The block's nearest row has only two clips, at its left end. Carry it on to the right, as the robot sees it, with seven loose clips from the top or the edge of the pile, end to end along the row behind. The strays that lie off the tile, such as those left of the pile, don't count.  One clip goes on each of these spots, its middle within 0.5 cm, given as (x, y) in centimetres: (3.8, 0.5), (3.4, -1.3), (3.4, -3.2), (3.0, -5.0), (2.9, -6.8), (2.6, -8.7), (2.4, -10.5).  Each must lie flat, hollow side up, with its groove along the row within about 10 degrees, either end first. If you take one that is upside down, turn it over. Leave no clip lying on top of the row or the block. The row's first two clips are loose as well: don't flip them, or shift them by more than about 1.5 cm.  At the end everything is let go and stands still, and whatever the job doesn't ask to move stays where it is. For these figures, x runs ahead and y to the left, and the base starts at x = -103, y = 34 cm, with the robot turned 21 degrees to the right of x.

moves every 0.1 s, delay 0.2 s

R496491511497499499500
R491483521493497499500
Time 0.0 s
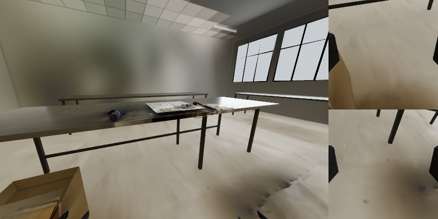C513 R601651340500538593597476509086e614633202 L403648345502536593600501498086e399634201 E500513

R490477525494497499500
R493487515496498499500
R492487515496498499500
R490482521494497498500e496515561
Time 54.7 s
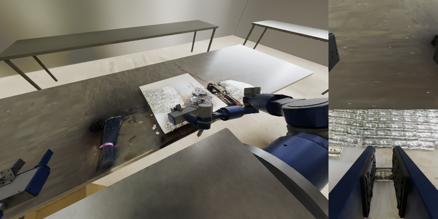C550 R516638369465556575591500542015e608594340 L368615284460535584591502542086e341575179 E475550

hold
hold
R500497500
R500495500
R500492500502495494500
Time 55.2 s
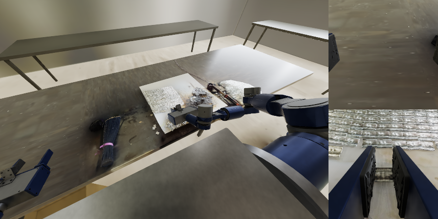C550 R516638369465556575591500542015e608593340 L368615284460535584591502542086e341575179 E475550

R500490500505491488500
R500486500507490487500
R500482500507489487500
R501484496506489487500
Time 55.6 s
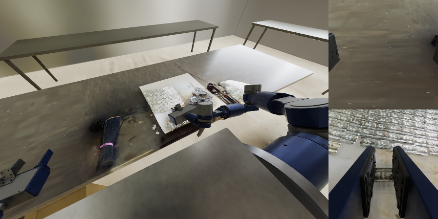C550 R517635369466557575585484550015e606590342 L368615284460535584591502542086e341575179 E475550

R502488493506490487500
R502493492506490487500
R502497491507490487500
R501498495509486482500
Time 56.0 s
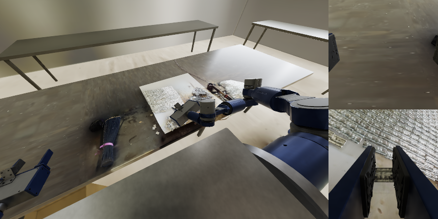C550 R517631366466558574571463561015e604584346 L368615284460535584591502542086e341575179 E475550

R499498499510483478500e490478511
R499498501510483478500e490476511
R499498501510482478500
R500498501511482478500
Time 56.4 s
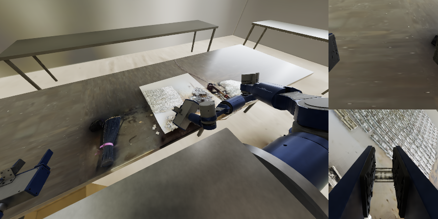C550 R517630364466558574539437567015e600578349 L368615284460535584591502542086e341575179 E475550

R500498501511482478500
R499498501510483478500
R499498501510483478500
R499498500510482478500
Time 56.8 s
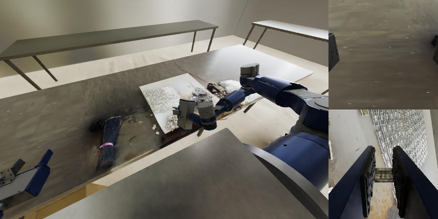C550 R517630364466558574495420560015e596571352 L368615284460535584591502542086e341575179 E475550

R499498500511482478500
R499498501511482478500
R499498501510482478500
R499498501510482478500
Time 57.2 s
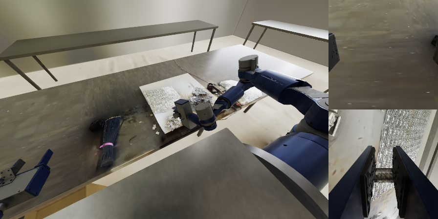C550 R517631364466558574453421540015e591563354 L368615284460535584591502542086e341575179 E475550

R499498500511482478500e481477503
R499498500511483478500e479477502
R498498501511482477500
R498498501510482477500
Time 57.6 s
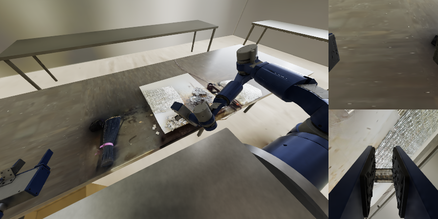C550 R517631364466558574421440511015e585553355 L368615284460535584591502542086e341575179 E475550

R499498500510482478500
R499501500509485482500
R499505500507489486500
R498506500506489487500
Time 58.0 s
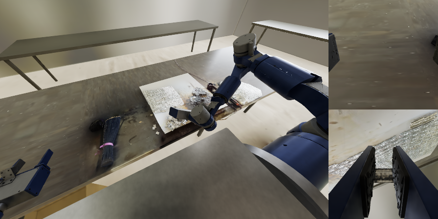C550 R517631364466558574407469481015e578546355 L368615284460535584591502542086e341575179 E475550

R499506500506490488500
R499504500504494493500
R499503500503494493500
R499503501504493491500
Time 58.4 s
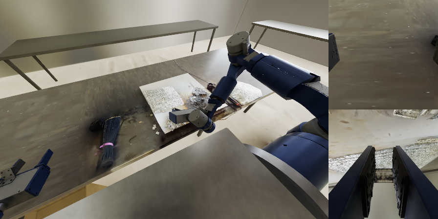C550 R517634363466558574406487467015e572544354 L368615284460535584591502542086e341575179 E475550

R499503501504493492500
R499501500503496496500
R499501500
R499502500
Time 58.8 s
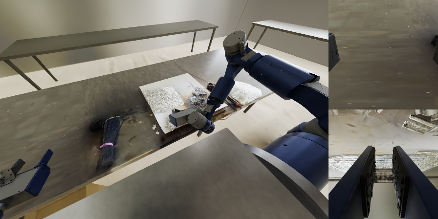C550 R517636363466558574409499459015e569544353 L368615284460535584591502542086e341575179 E475550

R500502500
R499501500
R499500500500500500516
R499499500500500500516
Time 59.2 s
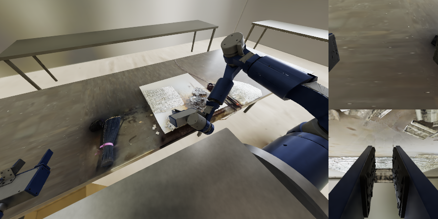C550 R517637363466558574409499459015e569544353 L368615284460535584591502542086e341575179 E475550

R499499501500499500505
hold
hold
hold
